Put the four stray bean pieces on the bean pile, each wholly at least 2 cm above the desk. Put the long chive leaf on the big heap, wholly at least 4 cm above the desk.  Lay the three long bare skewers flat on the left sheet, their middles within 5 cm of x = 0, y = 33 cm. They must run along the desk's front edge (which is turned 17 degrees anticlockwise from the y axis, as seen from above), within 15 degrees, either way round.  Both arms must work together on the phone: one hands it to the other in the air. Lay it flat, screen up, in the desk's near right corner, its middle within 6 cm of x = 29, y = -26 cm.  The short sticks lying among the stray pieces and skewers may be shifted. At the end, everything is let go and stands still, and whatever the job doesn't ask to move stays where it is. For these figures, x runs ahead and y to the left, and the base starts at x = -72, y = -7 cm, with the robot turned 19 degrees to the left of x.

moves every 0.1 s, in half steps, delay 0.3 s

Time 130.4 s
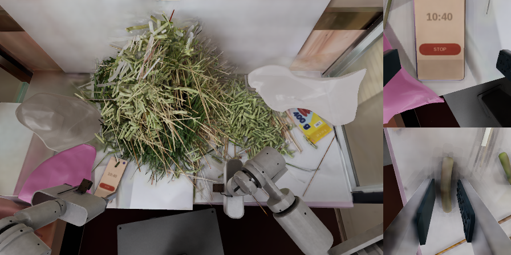C569 R526697258501600500505500600020e577624215 L415680257509596528595500470094e380628177 E500541

R500498500
R500494500
R500496500500500500480
R500500500500500500480
R500500500500500500490
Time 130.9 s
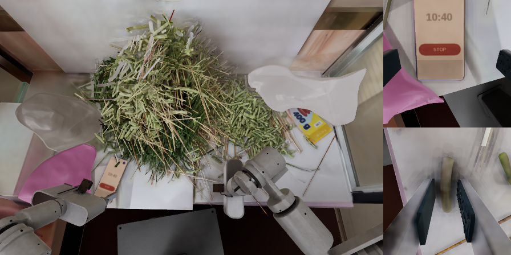C569 R526697258501600500505500600020e577624215 L415680257509596528595500470094e381628177 E500541

R500500500500500500494
R500500500500500500494
R500500500500500500494
R500490500
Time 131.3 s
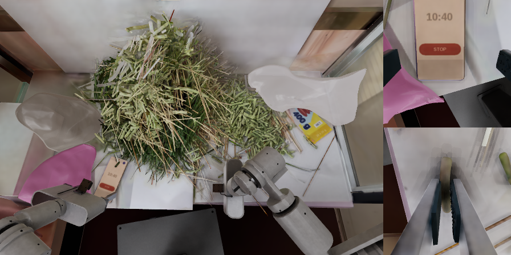C569 R526697258501600500505500600008e577623215 L415680257509596528595500470094e380628177 E500541

R500480500
R500474500
R500472500
R500476500
R502488500
hold
